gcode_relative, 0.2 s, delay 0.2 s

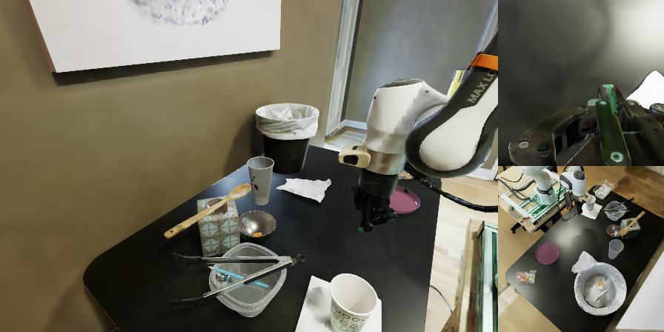R 319 44 142, -1 0 -100, -81 59 1, 8. Camera 224 581 567, 60 -65 -47, -75 -66 -3

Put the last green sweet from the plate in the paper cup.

G91 G1 X-4.8 Y25.4 Z3.7 A0.2 B0.0 C-0.3 S7.3
